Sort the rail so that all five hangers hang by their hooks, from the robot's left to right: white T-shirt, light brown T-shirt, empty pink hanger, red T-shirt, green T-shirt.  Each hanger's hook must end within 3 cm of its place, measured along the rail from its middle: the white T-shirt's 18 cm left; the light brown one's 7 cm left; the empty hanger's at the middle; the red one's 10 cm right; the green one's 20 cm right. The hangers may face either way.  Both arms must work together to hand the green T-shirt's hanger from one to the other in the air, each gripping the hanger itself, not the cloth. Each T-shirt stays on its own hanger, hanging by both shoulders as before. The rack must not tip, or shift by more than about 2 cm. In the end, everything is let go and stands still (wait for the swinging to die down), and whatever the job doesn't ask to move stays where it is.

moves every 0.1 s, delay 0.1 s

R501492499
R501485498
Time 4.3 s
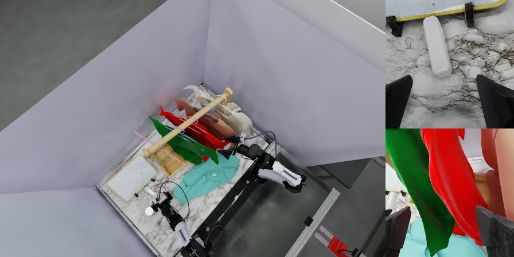C574 R540778306412518544548532582090 L439853227435542563574517565090

R499463496506501501500
R496442495511502503500
R486425496521504505479
R480419502528508506479
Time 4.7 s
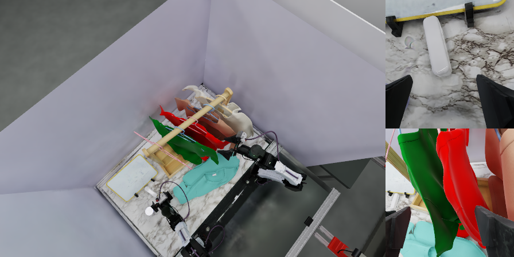C574 R538767304411514543546529584087 L439853227435542563574517565090

R472420506532514508460
R467418509534520511469
R464416506533526514474
R465412504531531517493
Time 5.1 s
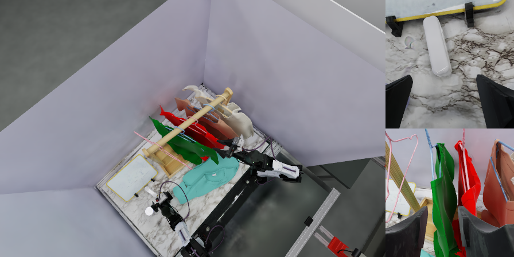C574 R526747300412496548548507588041 L439853227435542563574517565090

R468422499524536518500
R473435497517538519500
R478461494508539516500
R481481493501538514500
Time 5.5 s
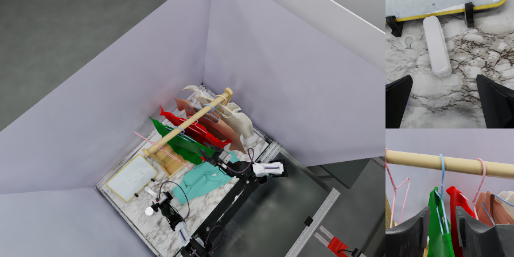C574 R507729295428471563567492574037 L439853227435542563574517565090

R486501495496534511500
R488515497493530509500
R497519502492523507500
R502515503493517506500
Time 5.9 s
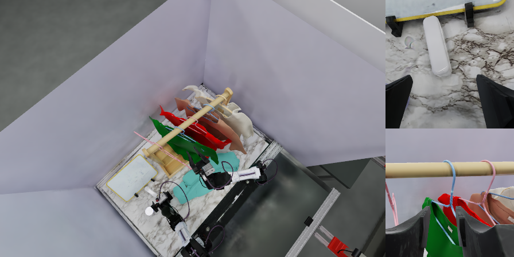C574 R495732290452465581586498550037 L439853227435542563574517565090

R509506504495510504500
R511496503497505504500
R509494501499502502500
R505494499
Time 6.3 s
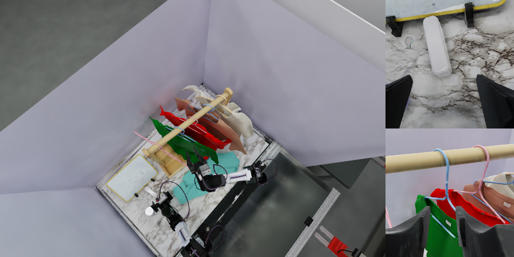C574 R496736292463468587591504540037 L439853227435542563574517565090

R503495498
R502495498
R501496498
R500497498
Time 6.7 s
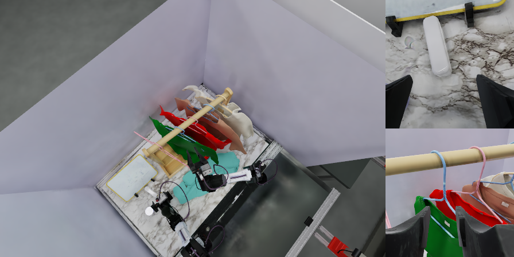C574 R497735292464467587592505540037 L439853227435542563574517565090

hold
hold
hold
hold
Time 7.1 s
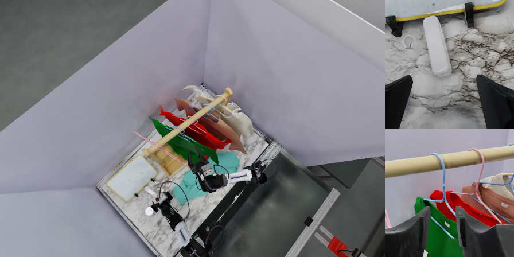C574 R497735291464467587592506540037 L439853227435542563574517565090

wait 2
R495504506
R492508513
R484514529500501500500
R476520544
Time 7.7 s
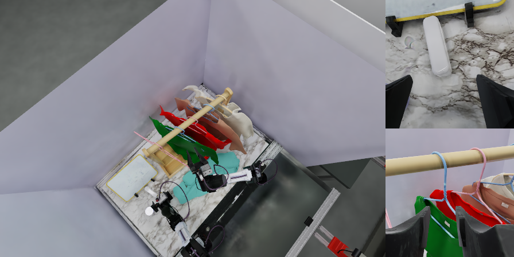C574 R496735292463468587592504540037 L439853227435542563574517565090

R472520556500501500494
R467521557500500500494
R467519543500497499494
R470513530501496500500
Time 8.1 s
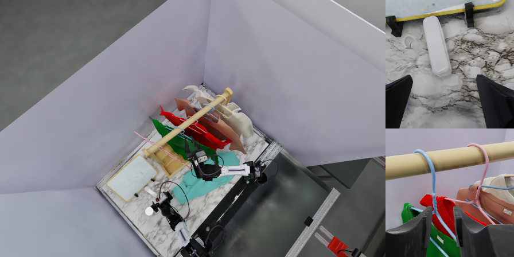C574 R492739309468469590594504534031 L439853227435542563574517565090

R479507517501495501500
R487501512501496503500
R492499508500497504500
R495499507500498504500
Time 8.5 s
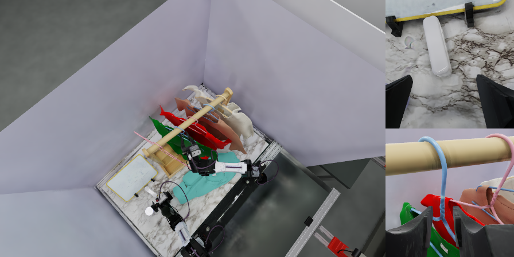C574 R487742314465470589593501537030 L439853227435542563574517565090

R495501506500498504500
R496502506500498503500
R496502506500499503500
R497502506
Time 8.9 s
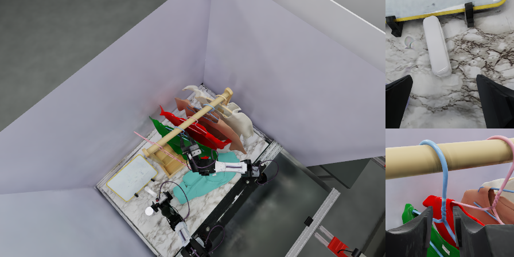C574 R486742314465470588592502538030 L439853227435542563574517565090

R497502505
R498502503
R498501501
hold
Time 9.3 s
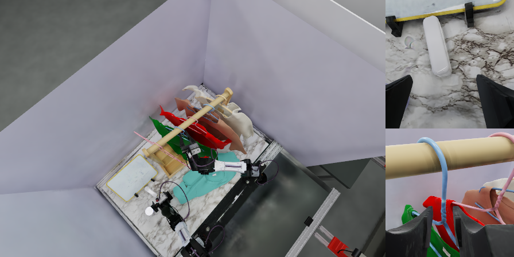C574 R485742316465469588592503538030 L439853227435542563574517565090

hold
hold
R501500501500500500481
R501500502500500500481
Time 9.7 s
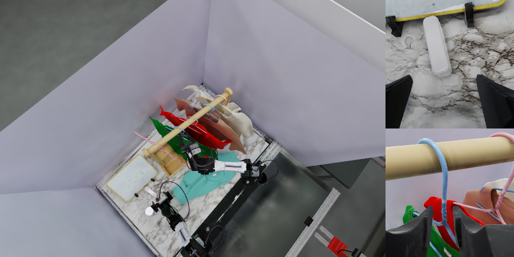C574 R485742316465469588592504538027 L439853227435542563574517565090

R501500502500500500476
R501500501500500499489
R501500500500500499495
hold
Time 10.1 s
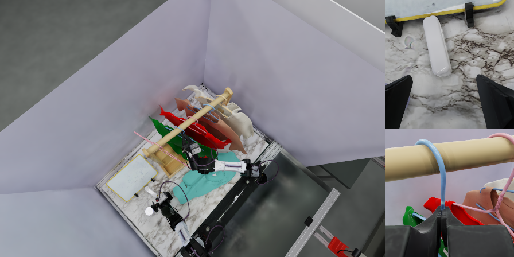C574 R485742316465469588592505538004 L439853227435542563574517565090

R501496499
R501492499
R502486499
R503481498
R507476497
R510473496
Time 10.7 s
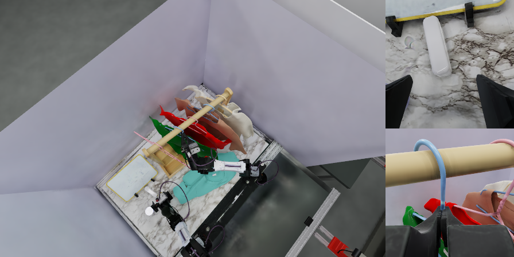C574 R484740316464469588592504538004 L439853227435542563574517565090

R513472494
R514473492
R514477491
R514481491
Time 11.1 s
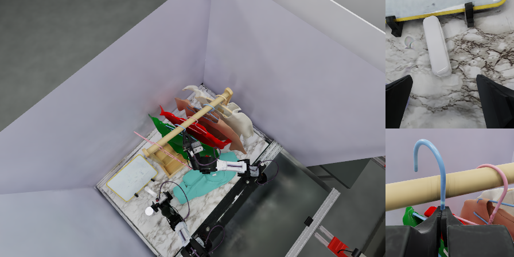C574 R487732316465468588592506538004 L439853227435542563574517565090

R511488491
R507492492
R507493494
R508492495
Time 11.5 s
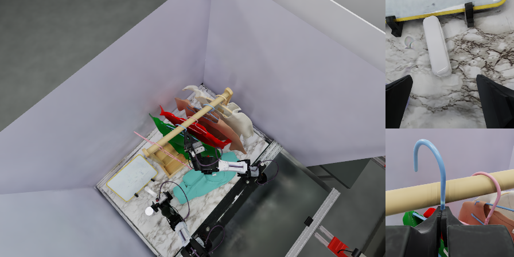C574 R488730315464469588592504539004 L439853227435542563574517565090

R508492494
R508493494
R507493495
R505495497
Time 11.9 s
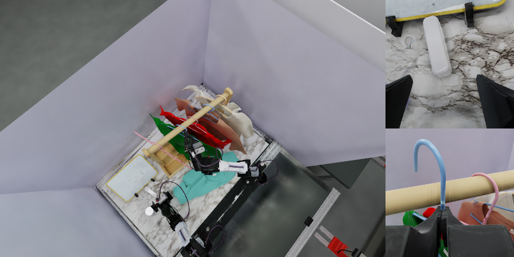C574 R489730314464469588592503538004 L439853227435542563574517565090

R505494499
R504496500
R502498501
hold
